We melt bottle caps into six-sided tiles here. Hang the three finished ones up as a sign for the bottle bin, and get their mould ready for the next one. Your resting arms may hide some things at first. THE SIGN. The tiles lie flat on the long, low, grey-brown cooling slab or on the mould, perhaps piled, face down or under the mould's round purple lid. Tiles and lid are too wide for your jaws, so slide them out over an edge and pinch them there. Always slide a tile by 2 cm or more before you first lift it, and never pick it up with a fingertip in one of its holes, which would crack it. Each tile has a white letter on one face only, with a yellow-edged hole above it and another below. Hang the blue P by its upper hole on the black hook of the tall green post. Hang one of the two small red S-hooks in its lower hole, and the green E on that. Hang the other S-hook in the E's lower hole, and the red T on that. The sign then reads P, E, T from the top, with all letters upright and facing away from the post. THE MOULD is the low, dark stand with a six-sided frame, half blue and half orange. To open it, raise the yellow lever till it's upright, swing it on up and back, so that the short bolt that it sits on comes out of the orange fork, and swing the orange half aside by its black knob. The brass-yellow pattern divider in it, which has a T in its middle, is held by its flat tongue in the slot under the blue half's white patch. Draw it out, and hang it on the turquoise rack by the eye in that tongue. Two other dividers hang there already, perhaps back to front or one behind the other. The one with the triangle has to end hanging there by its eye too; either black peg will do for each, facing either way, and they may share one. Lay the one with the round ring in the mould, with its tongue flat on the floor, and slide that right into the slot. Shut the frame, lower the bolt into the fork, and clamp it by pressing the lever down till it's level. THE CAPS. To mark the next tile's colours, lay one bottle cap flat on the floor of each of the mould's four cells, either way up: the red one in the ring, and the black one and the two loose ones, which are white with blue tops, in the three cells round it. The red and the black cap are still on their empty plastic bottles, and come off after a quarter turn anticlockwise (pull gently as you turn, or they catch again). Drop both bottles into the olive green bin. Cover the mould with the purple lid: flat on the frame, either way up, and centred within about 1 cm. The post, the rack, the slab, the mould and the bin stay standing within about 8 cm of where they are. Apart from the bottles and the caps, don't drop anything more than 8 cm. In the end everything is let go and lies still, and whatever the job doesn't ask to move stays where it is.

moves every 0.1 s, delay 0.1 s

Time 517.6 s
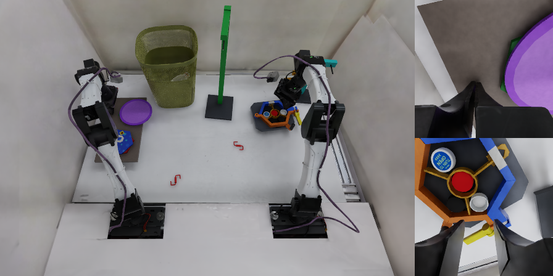C560 R588714416472595511548504587039 L388721416503596527598503480000

L514499502
L516498502
L519496502
L520496502
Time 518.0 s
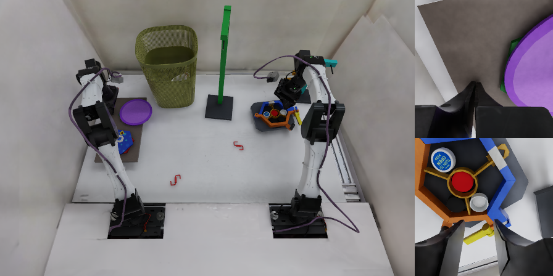C560 R588714416472595511548504587039 L388721416500596527598505480000

L519496501501500497500
L516496501502500497500
L513496500502500497500
L512496500502500497500
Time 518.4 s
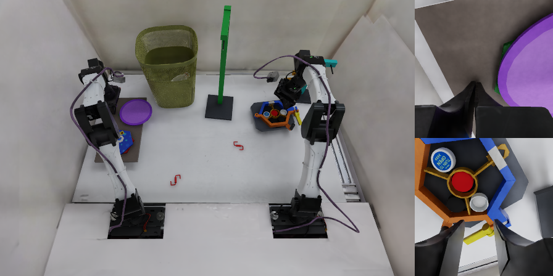C560 R588714416472595511548504587039 L390721417500596527598505480000

L512496500502500497500
L512496500501500497500
L509496501
L504496501
